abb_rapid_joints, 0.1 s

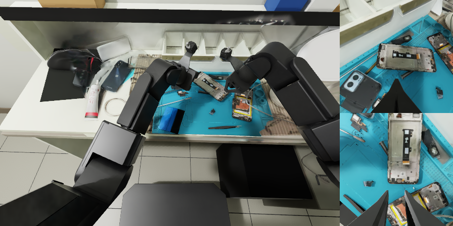R joints -30 30 28 -93 -45 17 89, 566 -189 84, 22 22 -95, 71 -71 0, 24. L joints 25 3 -23 82 23 -17 -62, 610 -61 83, 45 -61 -66, -70 -70 17, 0. Torso joints 80. Base. Camera 220 26 509, 50 0 -87, -1 -100 0
T_ROB_R: MoveAbsJ [-29.5,29.8,28.3,-93.5,-44.8,16.8,88.6], vmax, fine, tool0;
T_ROB_R: g_MoveTo 24.5;
T_ROB_L: MoveAbsJ [25.0,3.1,-22.8,81.8,22.7,-17.1,-61.9], vmax, fine, tool0;
T_ROB_L: g_MoveTo 0.0;
Set_torso [80.0];
Set_base [0.0,0.0,0.0];

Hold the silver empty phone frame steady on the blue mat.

T_ROB_R: g_MoveTo 24.2;
Set_base [1.8,0.7,0.0];
